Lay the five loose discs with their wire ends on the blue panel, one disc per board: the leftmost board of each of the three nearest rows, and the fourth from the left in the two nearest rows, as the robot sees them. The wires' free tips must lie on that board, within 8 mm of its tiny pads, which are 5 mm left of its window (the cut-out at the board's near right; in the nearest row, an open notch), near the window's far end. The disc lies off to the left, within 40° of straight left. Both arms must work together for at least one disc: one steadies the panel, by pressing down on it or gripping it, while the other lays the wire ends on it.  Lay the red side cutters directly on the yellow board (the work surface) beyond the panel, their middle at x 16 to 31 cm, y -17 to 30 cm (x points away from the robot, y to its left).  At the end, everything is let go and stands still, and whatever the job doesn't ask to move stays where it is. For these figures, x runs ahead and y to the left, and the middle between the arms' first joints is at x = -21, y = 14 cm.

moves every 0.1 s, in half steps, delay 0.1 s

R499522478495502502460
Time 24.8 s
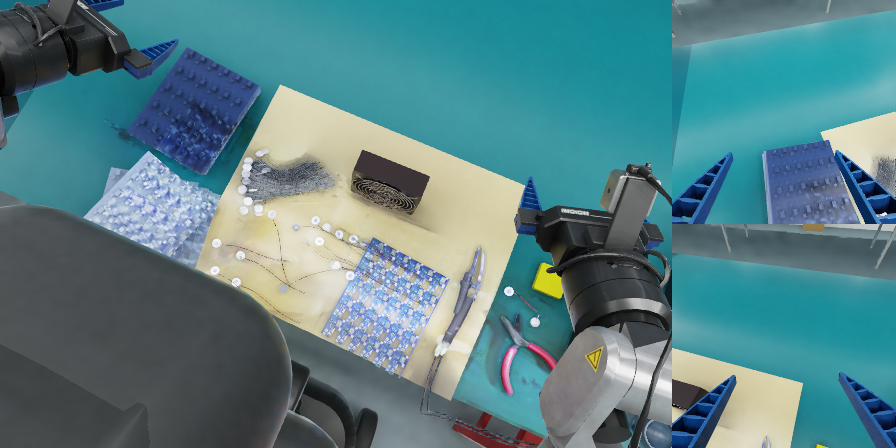C577 R576660299512557581599498487101e539649192 L432663362550559563578501437101e388655265

R496542458488504503460
R498534466490504502460
R498532466493504503464e498490461
R497544455491504504477e493488450
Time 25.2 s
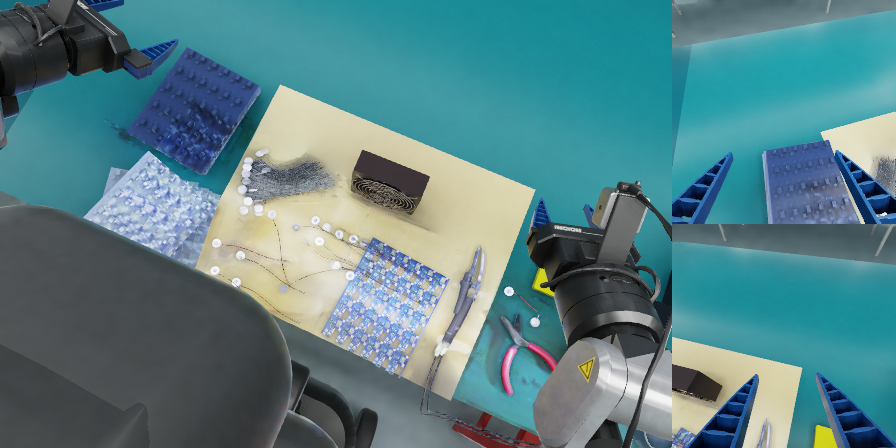C577 R575666292513562578599500484042e536649187 L432663362550559563578501437101e388655265

R494558443488504503491
R495536465494502501500
R495534465493502503500
R495542456491502504500
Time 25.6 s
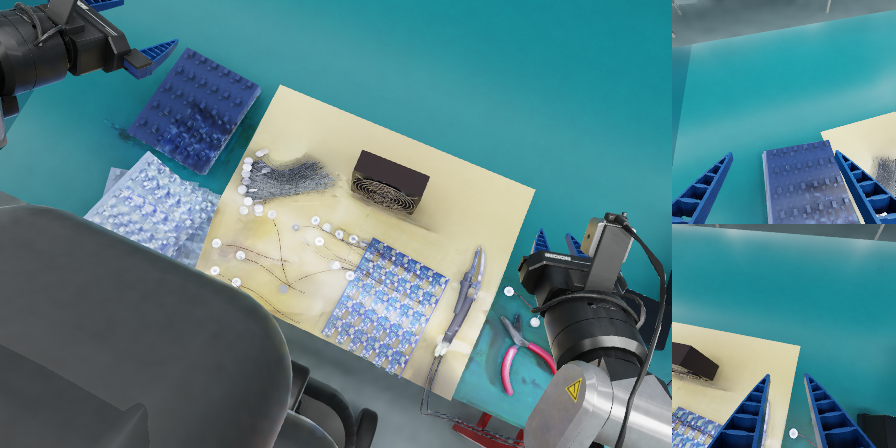C577 R575675284513567573598500482034e533648179 L432663362550559563578501437101e388655265

R495554445491504504500
R499536463495504502500
R498536461493504503500
R499542454492504501500
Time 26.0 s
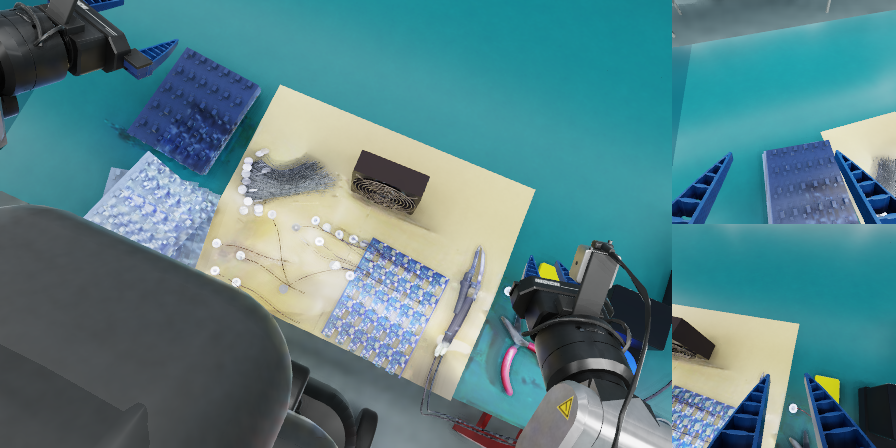C577 R574682276513570570598501481034e529647174 L432663362550559563578501437101e388655265

R497554444488506503500
R497536464493504503500
R495536465493502503500
R495544454491504504500
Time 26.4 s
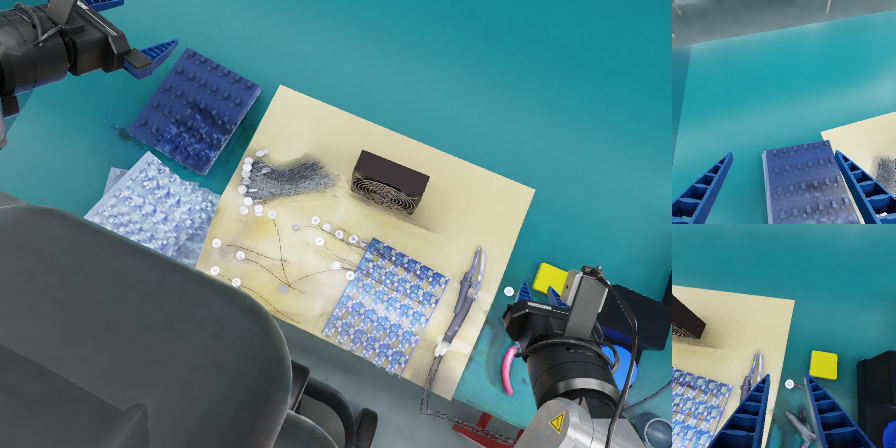C577 R573691267514575565598501478034e525646170 L432663362550559563578501437101e388655265

R494550448491504504500
R495550450488504503500
R493554446485506507500
R494534468491504504500
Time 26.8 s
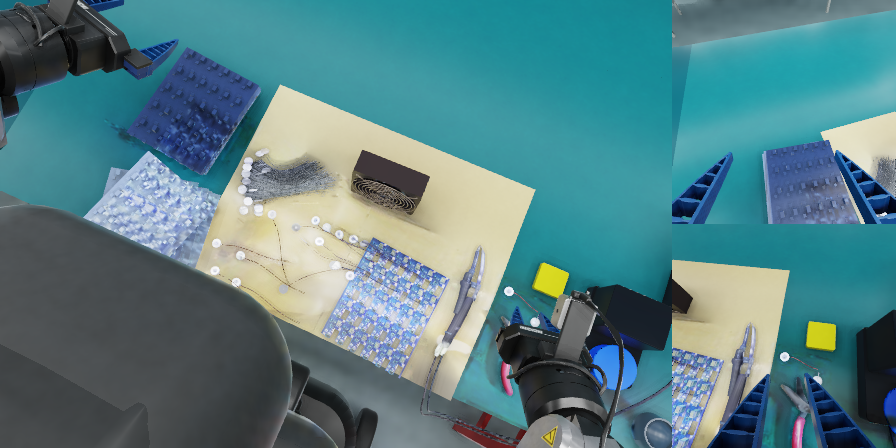C577 R573701257514580558597502475034e521645166 L432663362550559563578501437101e388655265

R496530471491504504500
R496534467486504504500
R494536463483506506500
R493530470485506507500
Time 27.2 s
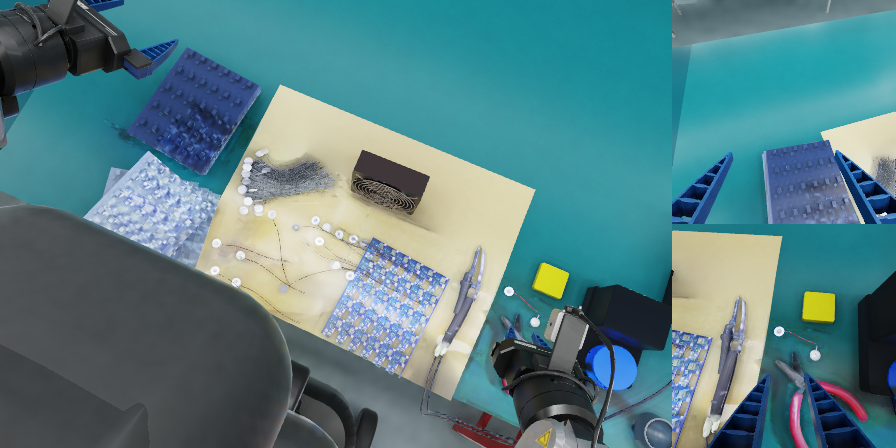C577 R572708250514585550596502471034e520645166 L432663362550559563578501437101e388655265

R496524477486506504500
R497522479485506505500
R498516486485504507500
R499514487486504504500e528496505
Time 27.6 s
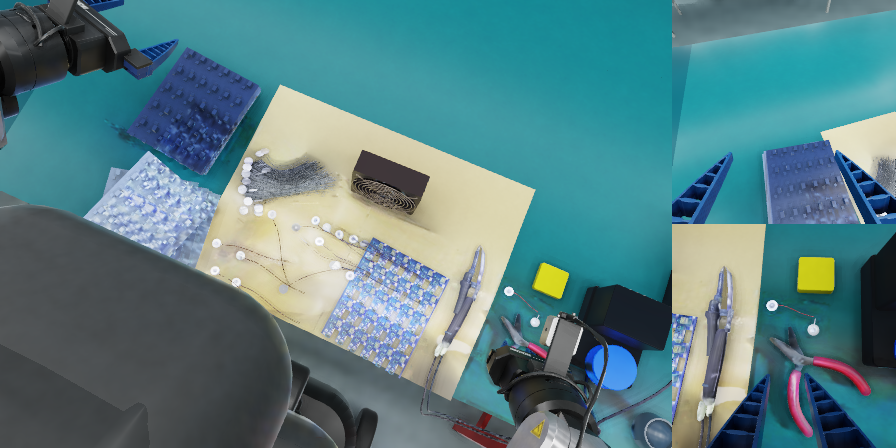C577 R571712245512591540594503466034e522645167 L432663362550559563578501437101e388655265

R500512491486506504500e532492503
R498512490485504505500
R500508491484504503500
R499508494486504504500
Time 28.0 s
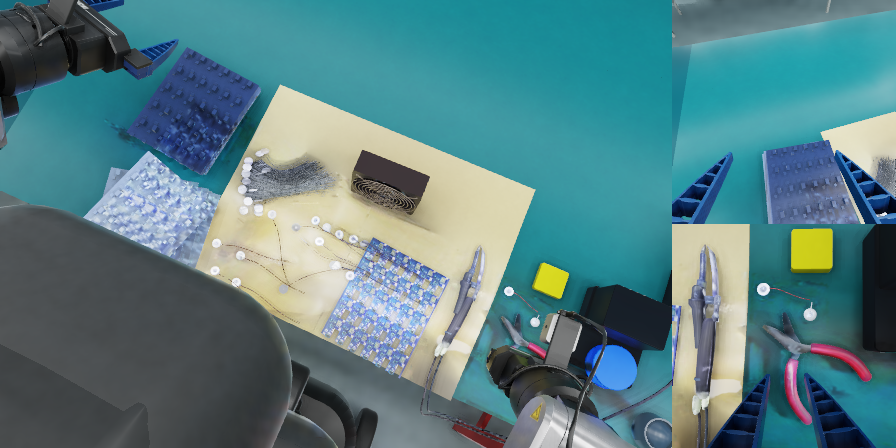C577 R571715242511595529592501462034e528644169 L432663362550559563578501437101e388655265

R500508496486504504500e543488507
R501508493486506504500e551482506
R499508492485502505500
R497508493485504505500
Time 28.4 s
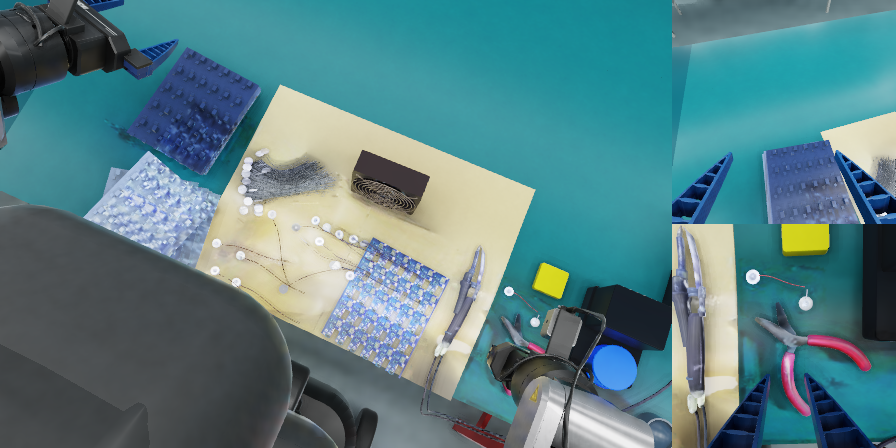C577 R571716241509597521591501458034e534643170 L432663362550559563578501437101e388655265

R500504500492502501500e530490508
Re521486497
hold
hold
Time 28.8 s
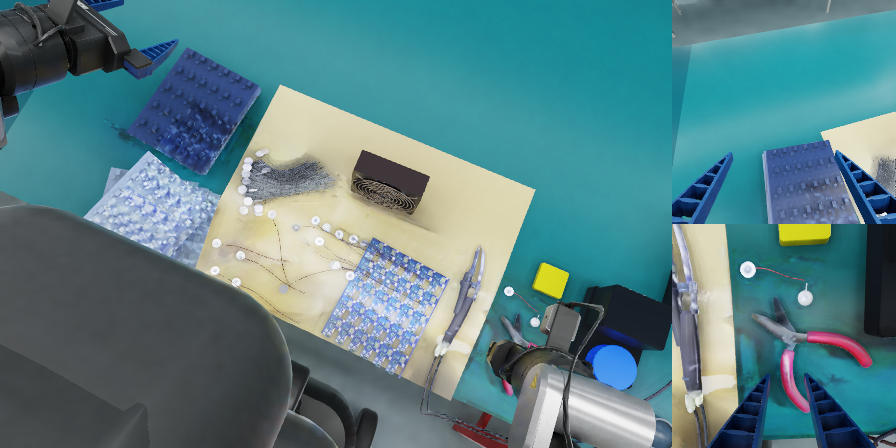C577 R571717241508598516590500457034e538642172 L432663362550559563578501437101e388655265

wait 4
R500514500
R501528502500498500500
R501528502e518490501
R501520502e523484498
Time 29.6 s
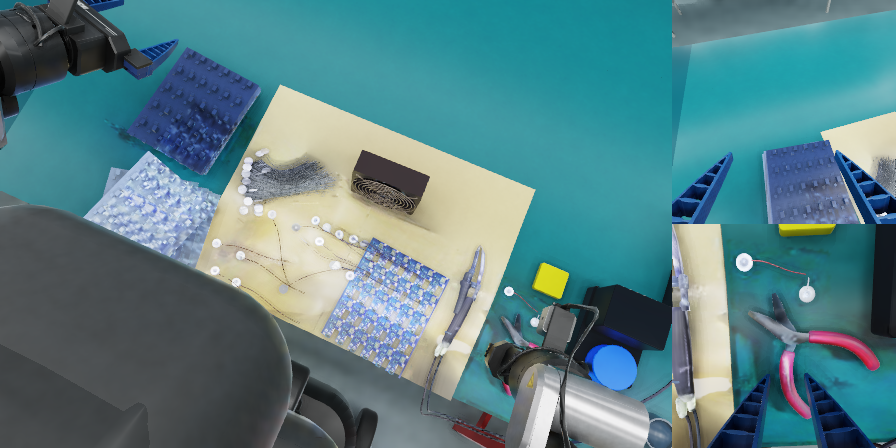C577 R571721241507598516590500457033e539642172 L432663362550559563578501437101e388655265

R502512499
R500510500
R501504502500498500467
R501500502500498500467e511494500
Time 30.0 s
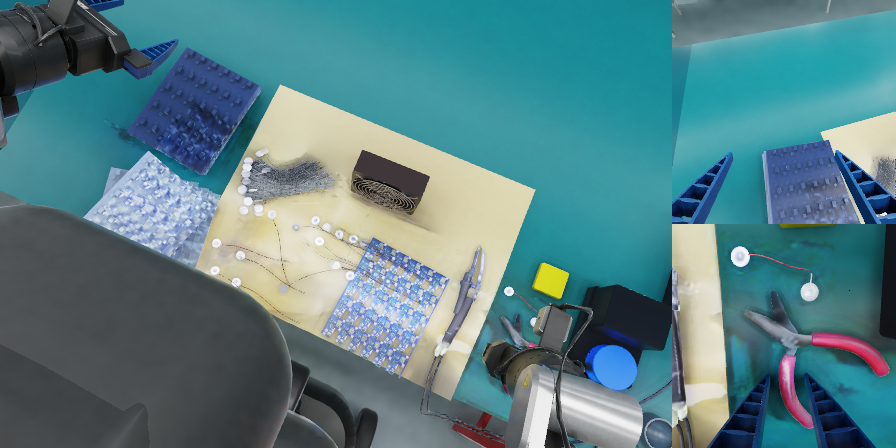C577 R571723241507599516591500458020e541640172 L432663362550559563578501437101e388655265

R500500500500500500481e508494499
R500500500500500500487
R500500500500500500487
R500500500500500500487
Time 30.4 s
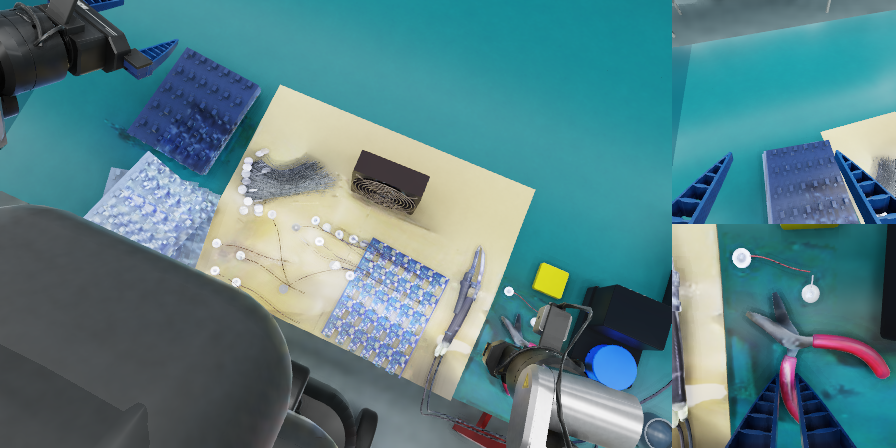C577 R571723241507599516591500459014e542639172 L432663362550559563578501437101e388655265

R500486500
R500472500
R503446503
R505428502e543452483
R505452502e538460487
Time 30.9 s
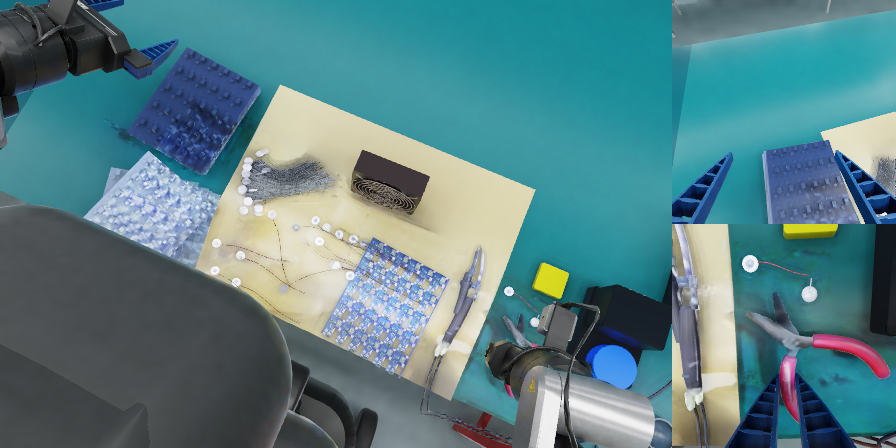C577 R570716241506599515591501458014e544637171 L432663362550559563578501437101e388655265

R505484498
hold
hold
hold
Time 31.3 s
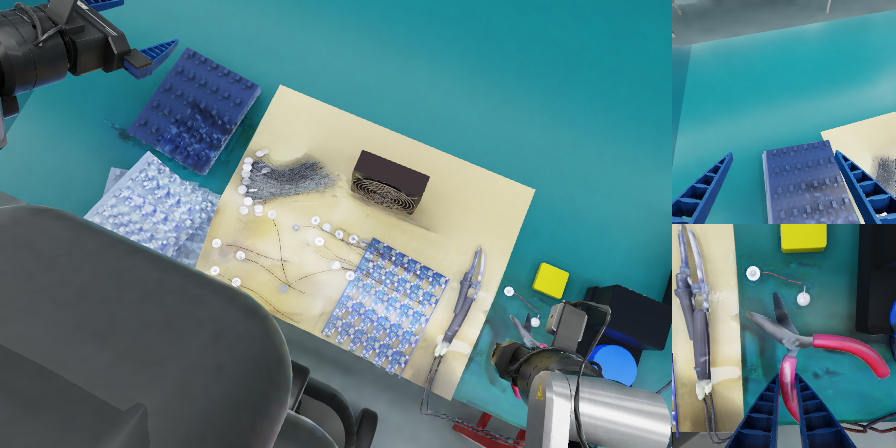C577 R571712240507599515591500458014e549633171 L432663362550559563578501437101e388655265

R495498528500490500490
R488498556500478500490
R488496576502476499490e548492557
R489494577502480499490e550488561
R492494574499482498490
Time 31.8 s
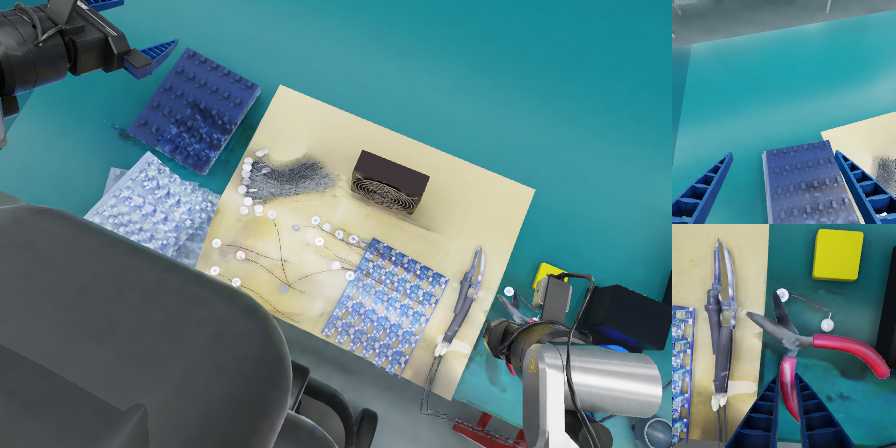C577 R568712253505599516596500472014e554633179 L432663362550559563578501437101e388655265

R488494576500482500490
R485494579503482501490e531494567
R486494576502482499490e531486567
R492494574501482497490
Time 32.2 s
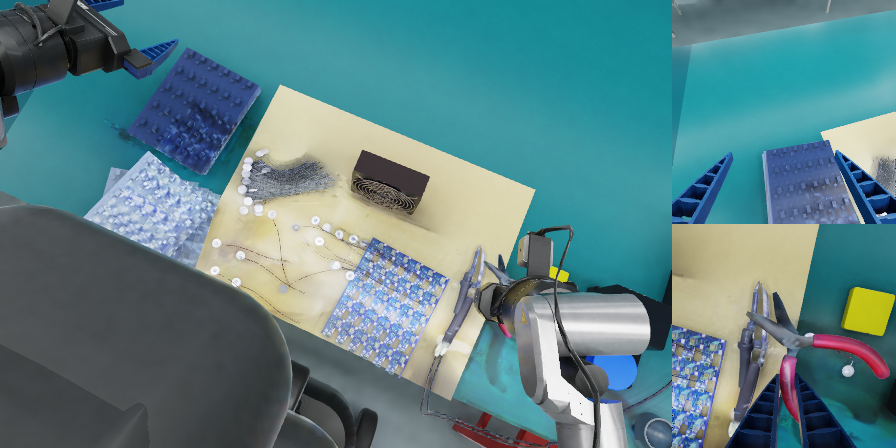C577 R565711267502599516599500484014e559633192 L432663362550559563578501437101e388655265

R489494577502482499490
R484494577500482500490
R484494577500482500490e514486575
R485494579503482501490e514478575
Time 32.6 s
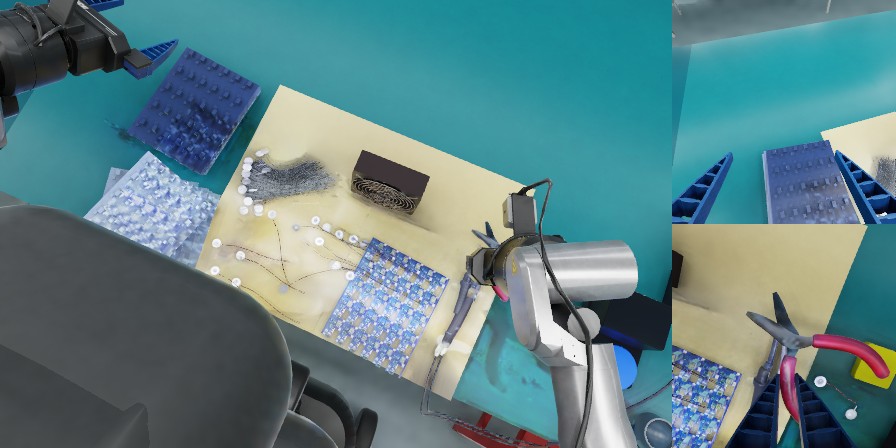C577 R562711282500599516600501497014e561633207 L432663362550559563578501437101e388655265

R493492576501482497490
R488496576502482499490
R484498577502480499490
R489500562500484500490e493484562
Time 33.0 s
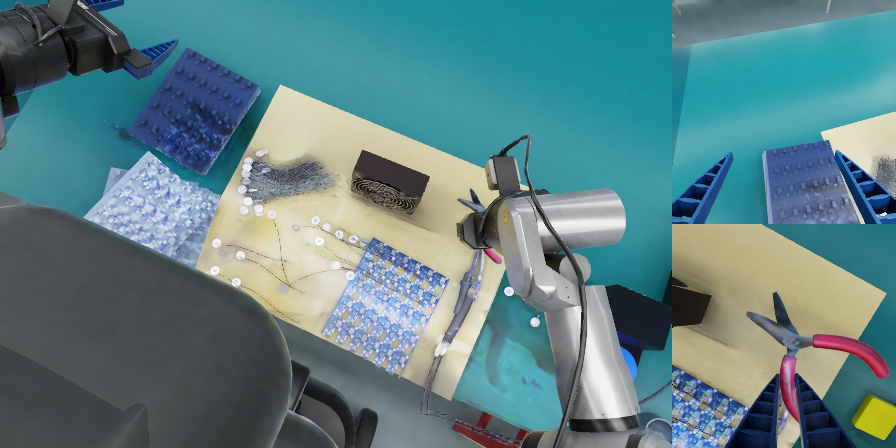C577 R560711296498599517599500511014e560631220 L432663362550559563578501437101e388655265

R489512549500488500490e493486552
R498528538501490497490
R495540524
R499544512
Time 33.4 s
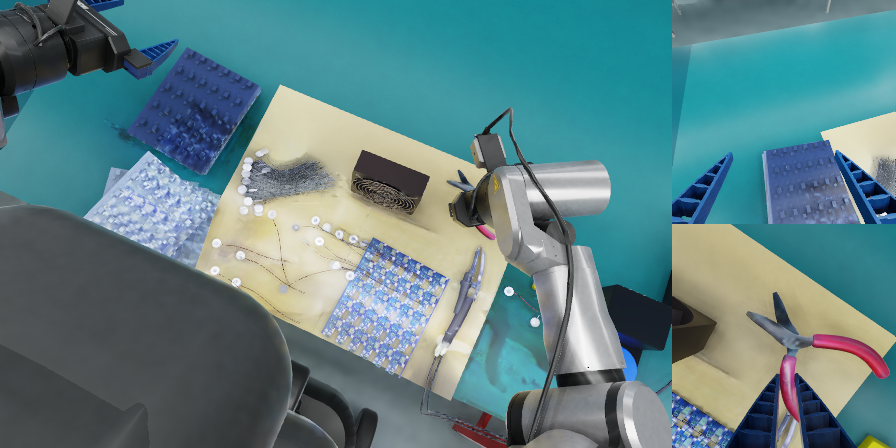C577 R558716304497598517598500518014e558631229 L432663362550559563578501437101e388655265

R500536504
R499524503
R500514504
R502510504
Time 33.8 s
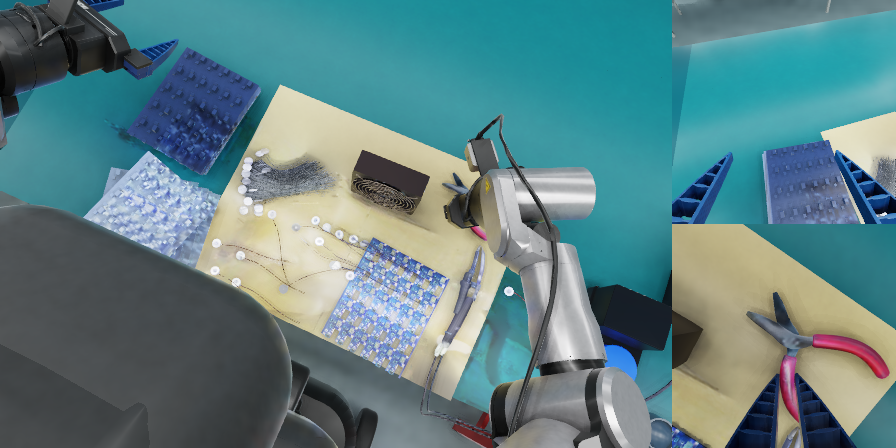C577 R558722304497599517598500518014e555632231 L432663362550559563578501437101e388655265

R502504504500500500515
R501500502500500500515
R500500500500500500511
hold
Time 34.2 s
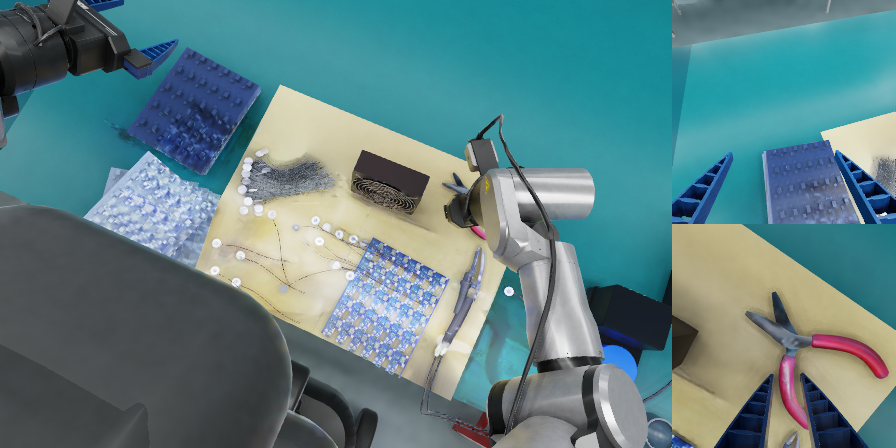C577 R559723304497599517598500518027e555633231 L432663362550559563578501437101e388655265

hold
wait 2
R498490501
R498480501
R503460501
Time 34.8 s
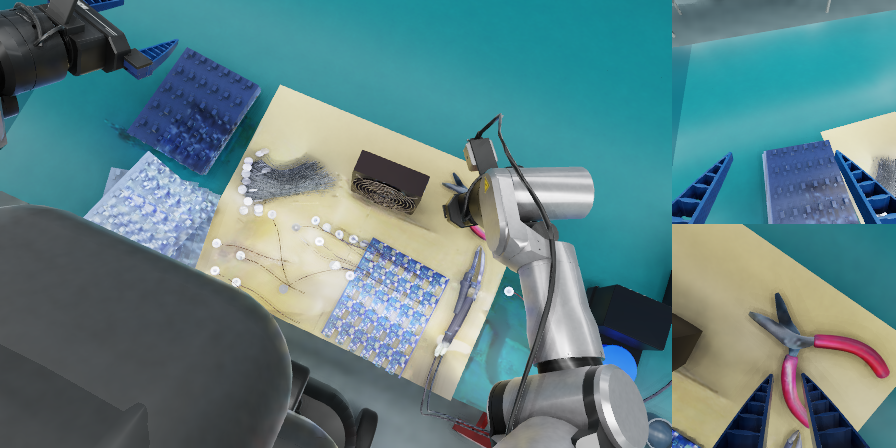C577 R558722304497599517598500518027e555632231 L432663362550559563578501437101e388655265

R503446503
R504462505
R504484505
R503496501
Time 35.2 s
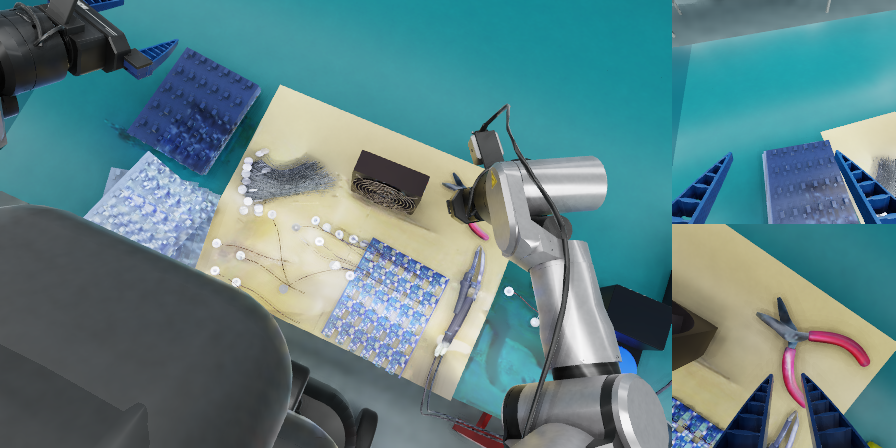C577 R558715304497599517598500518027e558630230 L432663362550559563578501437101e388655264

hold
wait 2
R489498476500508500473 L511516475500510504460
R477498449502516499473 L522532453498520510460
R484506455500508500486 L517524464497514508460e457488482
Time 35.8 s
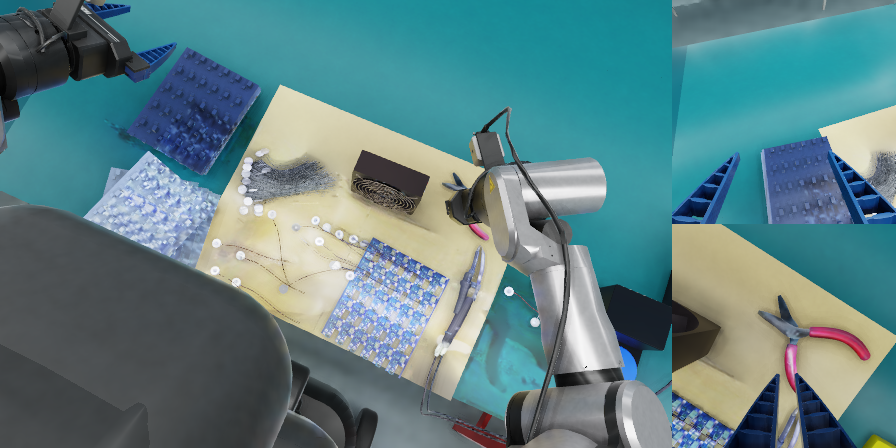C577 R557713302498598518599500513007e559630227 L433665359552560561575503433078e387654263

R486506460498506501500 L517524464498510505460e451484478
R485500461500510500500 L519534450500514509460
R480504452500510500500e518492457 L527542437497516508474
R487504466500506500500e517486475 L518524463498510505490e469488479
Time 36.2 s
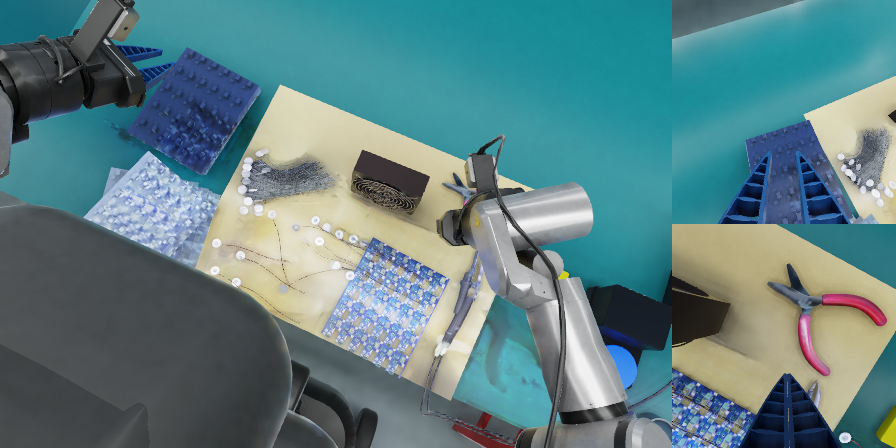C577 R553714292499598518600500504000e561631218 L438672348555564554566506425016e379652257

R489504472500506500500 L518524463498510505500e463484482
R487502471500510500500 L521532449500514509500
R484504464500510500500 L526540440499516507500
R491502475 L518524461500510504500
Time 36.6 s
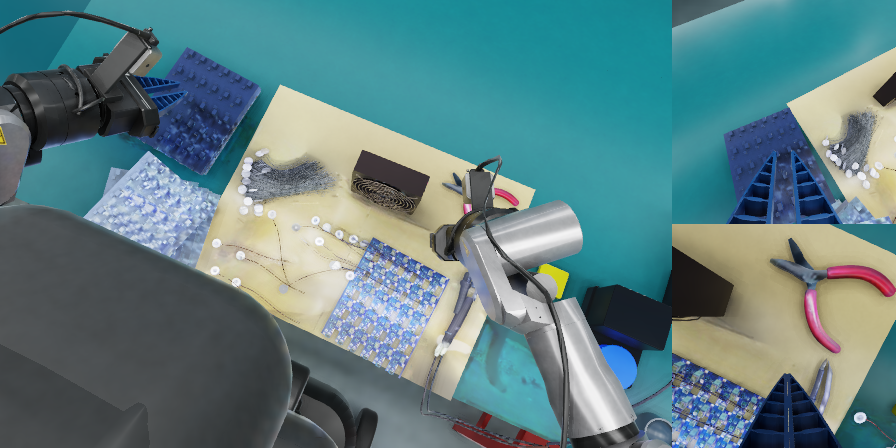C577 R550714287500598519600500499000e563630214 L442677341556567549560508421014e376651253

R493502479500506500500 L516524462498510505500e483490486
R493502479500510500500e509488487 L523530450499514507500e481488482
R490502474500512500500e511488486 L526540440497516508500
R494502483 L518524461498510505500
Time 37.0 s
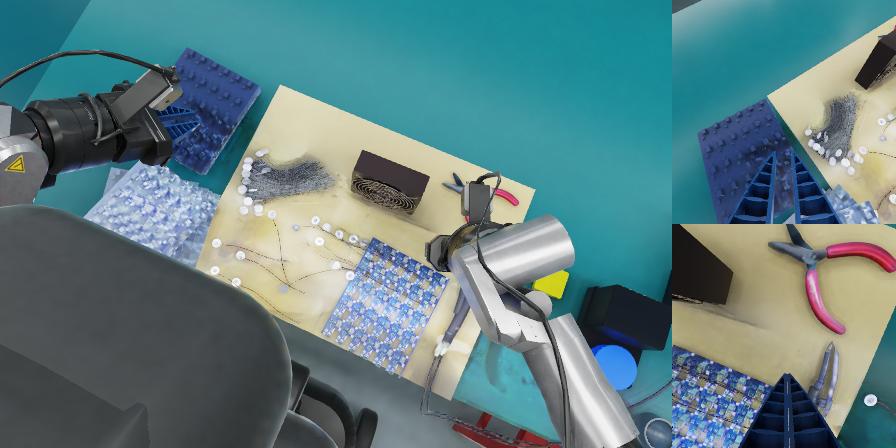C577 R549714283501598519600500492000e564629210 L446683331557570544553510416014e374650248

R493502485500506500500 L517524464500508504500
R492504482500510500500 L523532450499512507500
R491504480499510498500 L528538437497516508500e495496480
R496502486499506498500e506490495 L519522460497510503500e493494490
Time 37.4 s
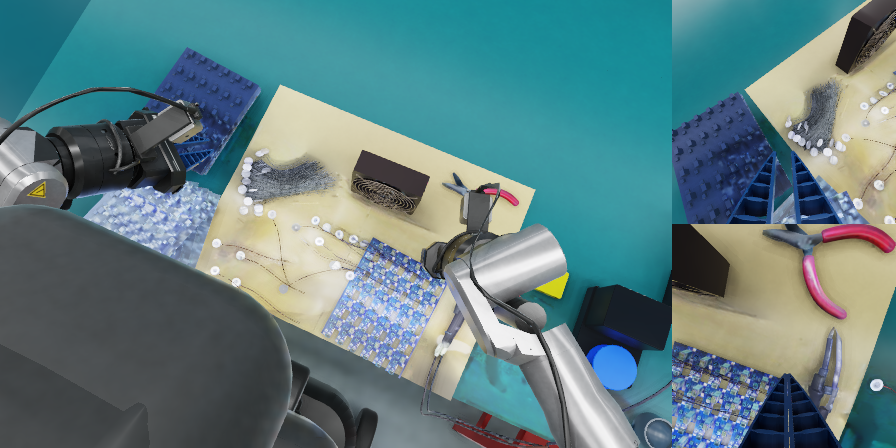C577 R547714280503598519599500485000e564629208 L451690321557573538544512411014e374650244

R495502489500506500500e507488497 L516524462498510505500
R495500489502508499500 L521532453501514506500
R492500488502510499500 L527538439499516507500
R495504489500506500500 L518524461497510503500
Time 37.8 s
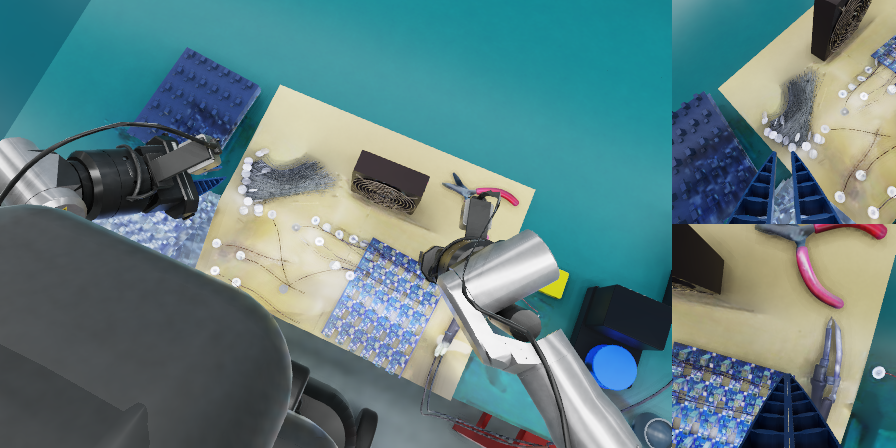C577 R546714278505598520598500479000e565628207 L454695313556576533537513408014e374649241

R498504490500508500500 L519524460497510503500
R498504490500512500500e503498497 L522534451499514507500
R493504490501512502500e500500496 L526536442497516508500
R497506493500508500500 L525536445496518511500
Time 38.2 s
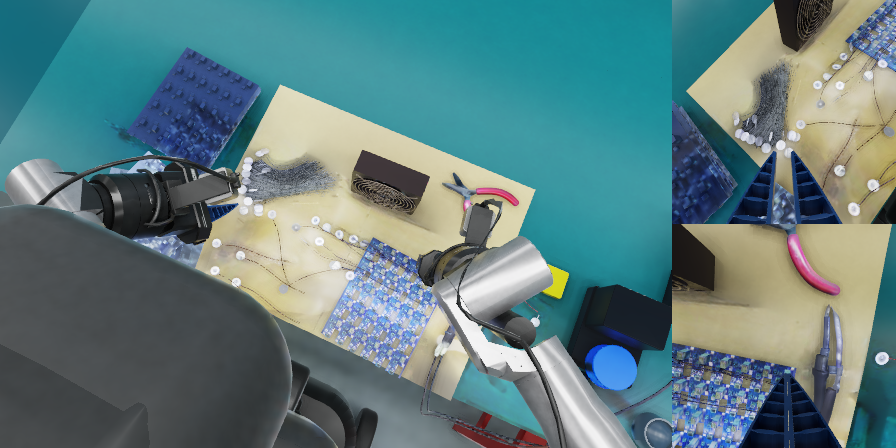C577 R546714276506598519596500471000e565628205 L459702303556579527526514404014e375650239

R496508491500508500500 L526538442497522512500
R497506493 L518522463499514507500
R496508495 L515518469498514505500
R498512496 L517524464498520510500
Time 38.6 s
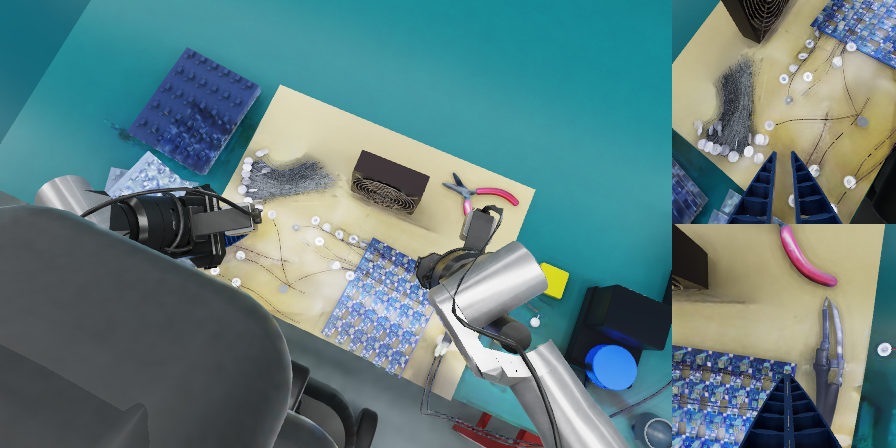C577 R545715275507598519595500467000e564629204 L463707294553583519514514402014e377651240

R498516496 L516526462497524512500
R498516495e488516492 L516522467497526512500e505508544
R497510497e488516492 L512518473498524514500e504506553
R498506496 L509516476499524513500
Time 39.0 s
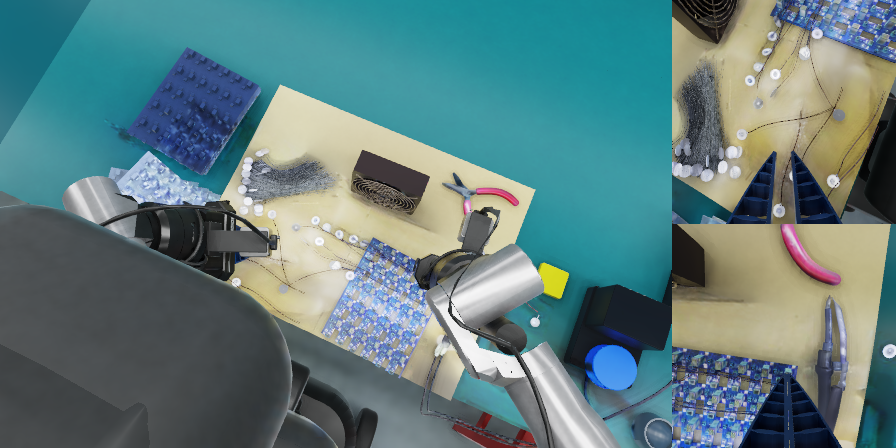C577 R545717275507598519595500468000e563631204 L465712287548587509497512401014e379652245

L510512482499524512500
L506512484497524512500
L506508489499524512500e509498568
L506508489499524512500e508494575
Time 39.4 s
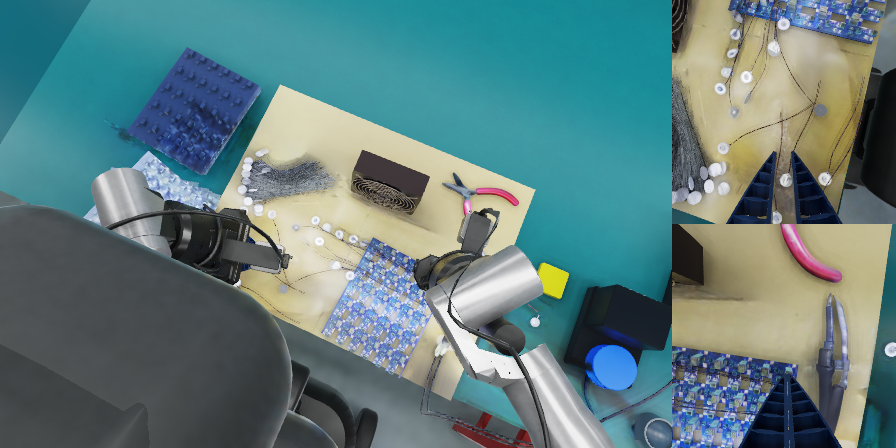C577 R545718274507598519595500467000e562631203 L467714283541591499478509403014e382654256

L501508493499526513500
L503508492498526514500
L505506491499524512500e522490567
L507504490499522512500e519484571
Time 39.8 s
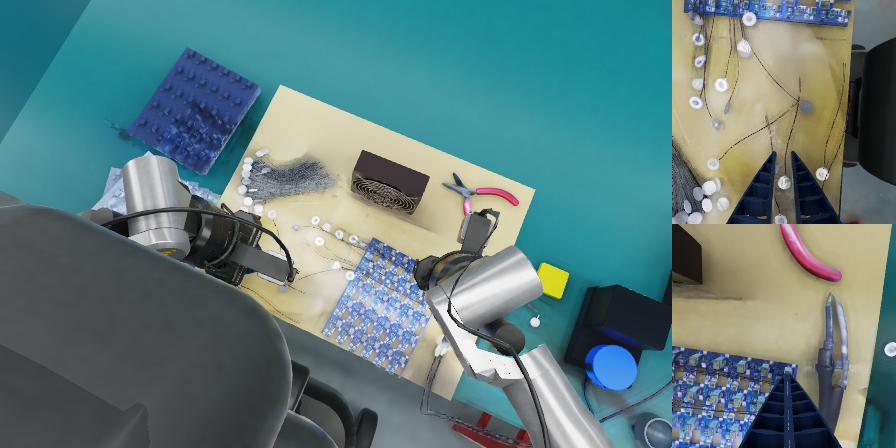C577 R545718274507598519595500467000e562631203 L468716280531594491460504408014e385653268

L499506498500516509500
L503504497499514507500
L501506493499518512500e524484553
L504504494499514507500e518478555
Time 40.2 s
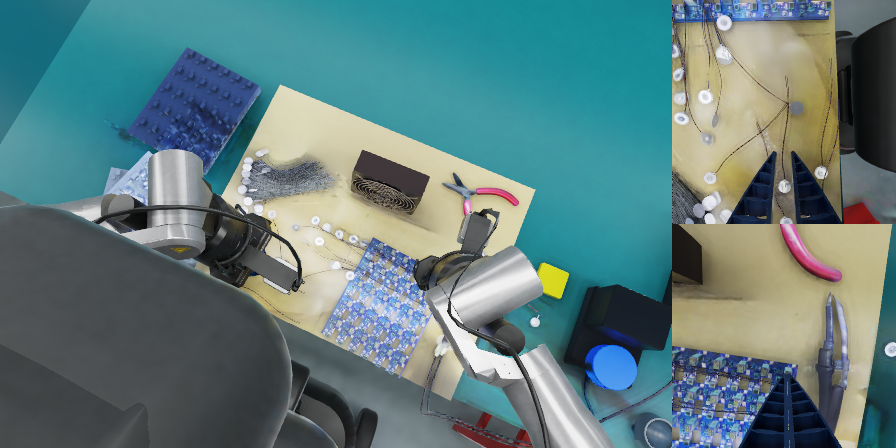C577 R545718274507598519595500467000e562631203 L468717278523596486449499414014e389651277

L500502504503508503500
L496502502
hold
hold
